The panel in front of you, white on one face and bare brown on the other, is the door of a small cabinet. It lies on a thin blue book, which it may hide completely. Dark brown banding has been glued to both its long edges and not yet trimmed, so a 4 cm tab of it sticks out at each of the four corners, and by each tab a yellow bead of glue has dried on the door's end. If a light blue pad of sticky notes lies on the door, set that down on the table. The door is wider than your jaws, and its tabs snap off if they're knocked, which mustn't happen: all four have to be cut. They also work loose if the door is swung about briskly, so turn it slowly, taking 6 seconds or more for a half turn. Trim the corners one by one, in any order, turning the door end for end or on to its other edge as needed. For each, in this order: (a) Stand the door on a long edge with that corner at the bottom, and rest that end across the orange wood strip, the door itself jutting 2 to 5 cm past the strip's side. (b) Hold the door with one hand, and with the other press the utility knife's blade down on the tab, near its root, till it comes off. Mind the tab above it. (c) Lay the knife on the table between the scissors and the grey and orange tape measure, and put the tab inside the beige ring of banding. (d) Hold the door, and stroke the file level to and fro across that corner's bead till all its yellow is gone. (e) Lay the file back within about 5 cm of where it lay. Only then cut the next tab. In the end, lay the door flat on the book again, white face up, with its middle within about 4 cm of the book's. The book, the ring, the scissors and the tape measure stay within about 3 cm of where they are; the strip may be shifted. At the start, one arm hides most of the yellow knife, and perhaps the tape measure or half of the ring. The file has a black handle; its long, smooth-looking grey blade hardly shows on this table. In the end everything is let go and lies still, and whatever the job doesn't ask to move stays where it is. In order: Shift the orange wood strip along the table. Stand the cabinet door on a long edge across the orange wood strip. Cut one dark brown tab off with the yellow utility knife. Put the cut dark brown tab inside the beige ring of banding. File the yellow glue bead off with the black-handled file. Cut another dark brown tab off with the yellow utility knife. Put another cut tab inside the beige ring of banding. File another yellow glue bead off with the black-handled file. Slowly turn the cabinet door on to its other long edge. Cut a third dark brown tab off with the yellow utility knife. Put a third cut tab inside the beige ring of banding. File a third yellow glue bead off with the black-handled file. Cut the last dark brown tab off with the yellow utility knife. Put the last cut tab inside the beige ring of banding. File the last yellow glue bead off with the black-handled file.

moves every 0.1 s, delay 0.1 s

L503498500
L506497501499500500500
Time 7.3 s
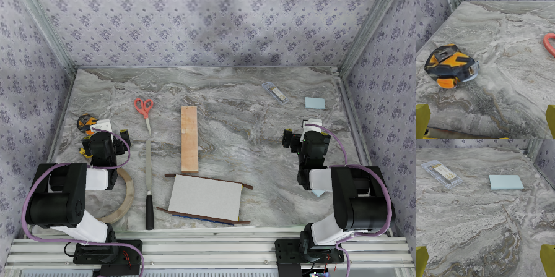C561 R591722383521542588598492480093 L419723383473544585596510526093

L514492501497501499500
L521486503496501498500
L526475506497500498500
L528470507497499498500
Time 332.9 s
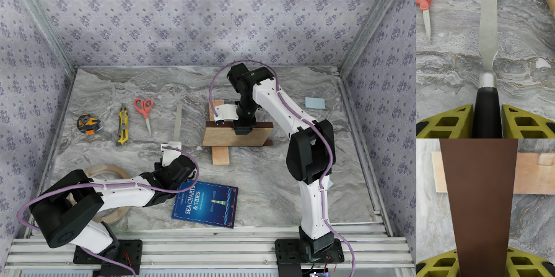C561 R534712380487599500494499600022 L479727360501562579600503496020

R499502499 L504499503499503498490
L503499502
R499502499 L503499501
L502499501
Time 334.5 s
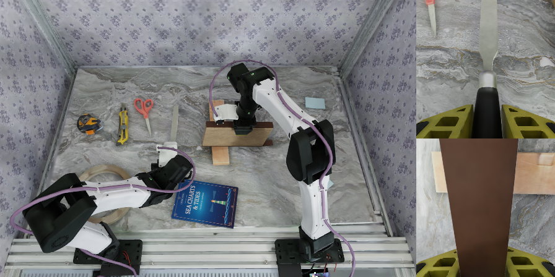C561 R534712380487599500494499600022 L474726356499564577600500501020

R500502498 L460506461498488508490
R500501498498502499490 L460503460499488507490
R500501498 L462503464499490507490
L463502465501490505490
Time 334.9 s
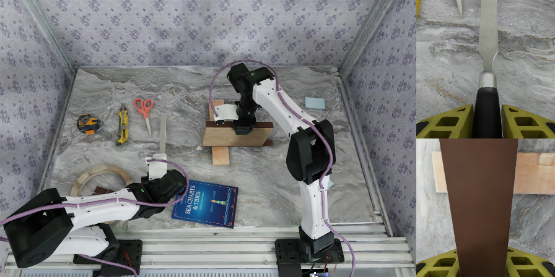C561 R534712380487599500494499600022 L468726347496565576600500506020

R499500499 L465501465502489504490
R499499499 L470502466503491502490
R499498499 L473504469504491501490
R500497498 L476510475504493503490
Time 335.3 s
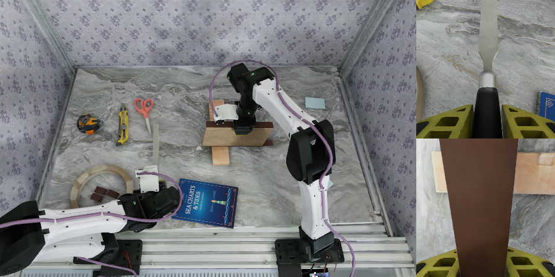C561 R534712380487599500494499600022 L465725336498564577599492510020

R500496498 L480514479503496504490
R500494497498502499490 L483516485503498506490
R500493497497502499490 L485517490503499507490
R500491497497502499490 L484517495504498509490
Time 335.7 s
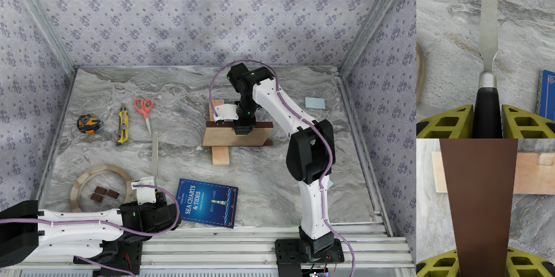C561 R534712380487599499494500600022 L464729330500565576599489509020

R499489496 L484516498504497509490
R500489496 L486510500505497508490
R500487496 L487507501505498507490
R499486496 L486506501505498507490
